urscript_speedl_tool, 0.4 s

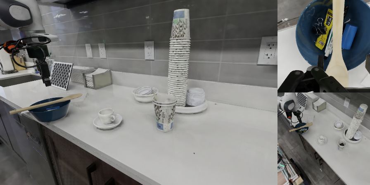R -421 164 666, 1 100 2, -62 -1 79, 63. Camera 332, -2 33 95, 100 5 0

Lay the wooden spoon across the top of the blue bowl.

speedl(in_tool([0.000, -0.001, -0.029, 0.00, 0.00, 0.00]), a=5)
rq_move(67)
